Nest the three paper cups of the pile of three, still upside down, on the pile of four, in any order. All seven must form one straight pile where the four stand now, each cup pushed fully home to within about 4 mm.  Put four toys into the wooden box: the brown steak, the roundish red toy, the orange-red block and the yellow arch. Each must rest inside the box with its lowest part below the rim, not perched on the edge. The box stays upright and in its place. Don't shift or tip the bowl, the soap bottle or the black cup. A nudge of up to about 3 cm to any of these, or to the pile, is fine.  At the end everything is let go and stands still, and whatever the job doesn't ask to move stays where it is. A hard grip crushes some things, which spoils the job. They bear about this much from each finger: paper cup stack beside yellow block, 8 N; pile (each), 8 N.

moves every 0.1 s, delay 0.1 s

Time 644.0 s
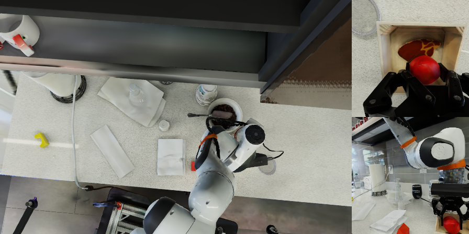C579 R564857288498600499401498486065e505718218

hold
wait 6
R501482500
R501464500
R492455496500501499518
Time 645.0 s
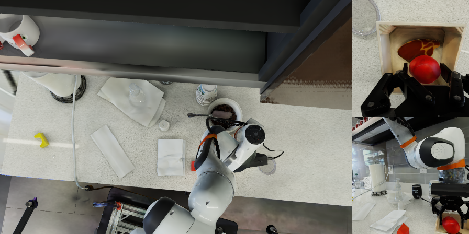C579 R564856289498600499401498486069e505718217

R484452490500502499518
R472465482500505499514
R461479476500506499505
R454490473500507499500
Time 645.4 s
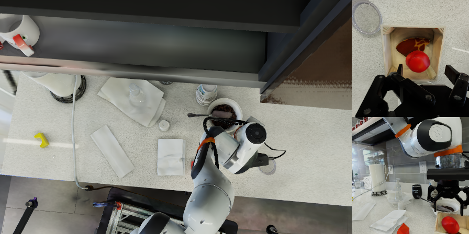C579 R559844286497600499401497487088e500715206

R451495471499507499500
R451496472500507498500
R452495473500507498500
R453494473501507498500
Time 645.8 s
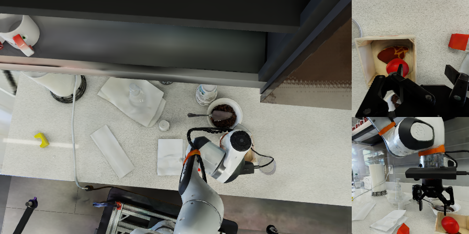C579 R546844280497600498400497491088e496713197

R454493473501508498500
R455493473502508498500
R455495473501508498500
R455496473501507498500
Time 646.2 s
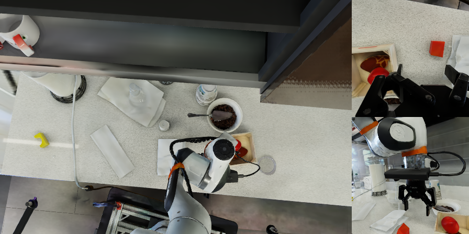C579 R533844273497600498400497497088e490713185

R465510479501506498500
R476521485501505498500
R487522491502504498500
R494525497502503498500
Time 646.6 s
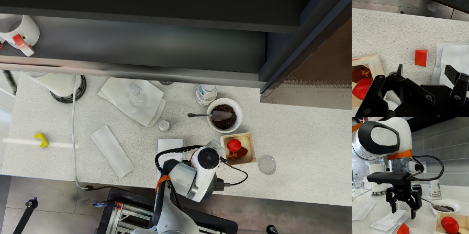C579 R522848266497600498400497501088e487714178

R498524502501503498500
R500524504
R501523505
R501521506
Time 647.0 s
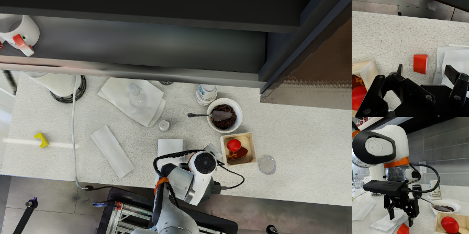C579 R522853265498600499400498501088e488714180

R501515506
R500513506
R500511506
R500512506
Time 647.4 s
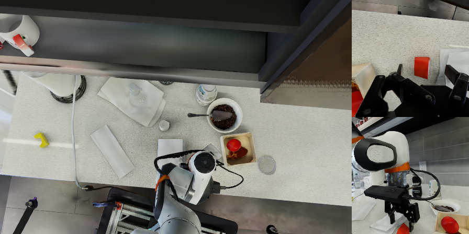C579 R522857265498600498400498501088e489713185

R500512506
R500513506
R499510505
R499508505
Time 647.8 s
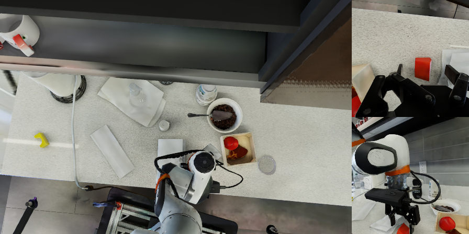C579 R522860265498600498400498501088e490713188

R499505505
R500503506
R500503506
R500503506
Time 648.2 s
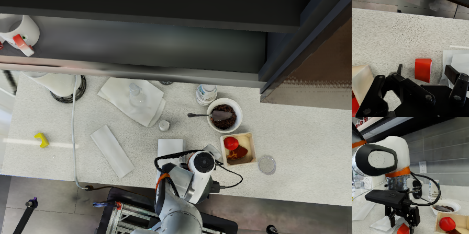C579 R522860265498600498400498501088e491713190

R500503504
R500502502
R501501501
R502500501
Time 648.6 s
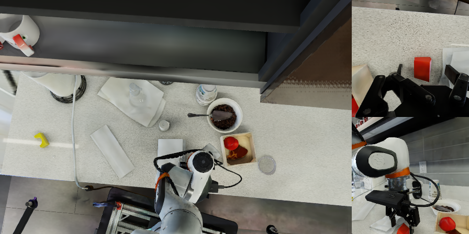C579 R521861266498600499400498503088e491713191

R502499501
R502499501
hold
hold
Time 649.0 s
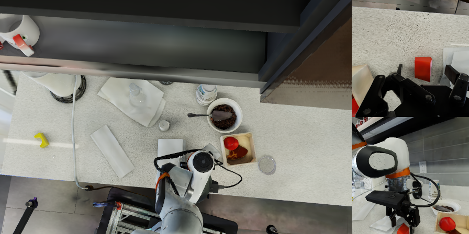C579 R522861266499600499400499504088e492713191

hold
hold
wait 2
R500500499500500500460
R500500499500499500460
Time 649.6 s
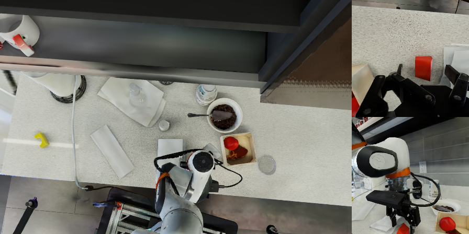C579 R522861267499600499400499503084e492713191

R500500499500499500460
R500500499500500500460
R500500499500500500460
R500500499500500500460
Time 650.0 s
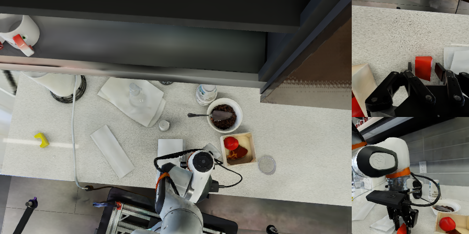C579 R522861267499600499400499503043e492713191

R500500499500500500460
R500500499500500500467
R500500499500500500472
R500500499500500500472
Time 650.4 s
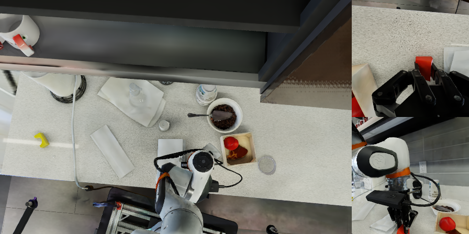C579 R522861267499600499400499503028e492713191

R501483500500500500472
R502466500
R513456503
R523452506501499500490
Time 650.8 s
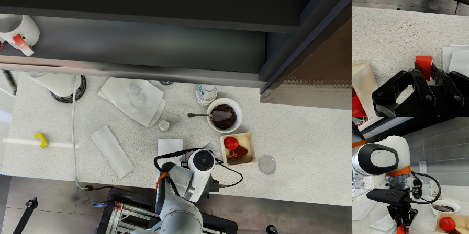C579 R522858267499600498400499503027e491713189

R533457506
R539463506
R542469506
R543473508500497501490
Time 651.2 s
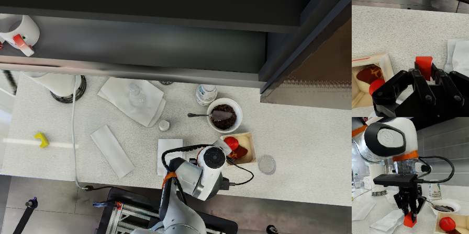C579 R533845270499600500400499504027e490713182

R543475509499496501490
R545485510499496501490
R546495512498496501490
R545503511498496501490
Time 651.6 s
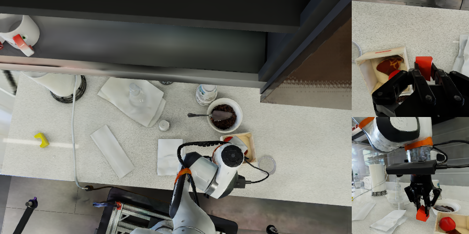C579 R546839272499600501400499503027e492713184

R535506510497496501490
R530507510498497501490
R525505511499497501490
R522504510
